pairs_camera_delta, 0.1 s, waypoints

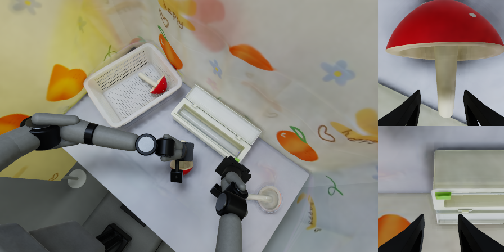R 175 137 769, 36 -21 91, -78 -59 18, 35. L -26 107 837, 11 20 97, -99 -6 12, 46. Camera 897, 0 -29 -96

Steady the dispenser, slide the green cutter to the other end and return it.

R: position x=-1 y=+0 z=-1 rotation rx=+0.0 ry=+0.0 rz=+0.1 grip=+1 | L: position x=-1 y=-9 z=-26 rotation rx=+0.0 ry=-0.7 rz=-0.3 grip=+1
